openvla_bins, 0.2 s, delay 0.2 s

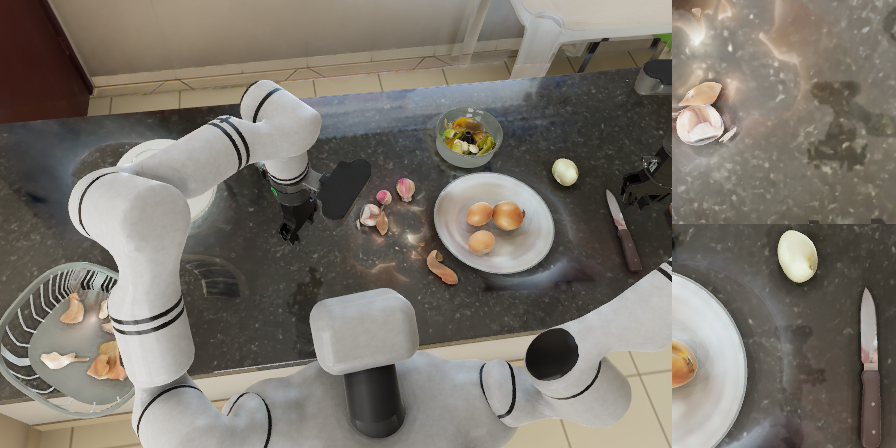R 488 -34 863, 1 52 85, 100 -1 0, 20. L -59 7 909, 3 39 92, -52 79 -32, 38. Camera 883, 0 -52 -85

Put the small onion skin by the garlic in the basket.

128 128 128 128 128 128 83 149 119 133 130 132 137 160
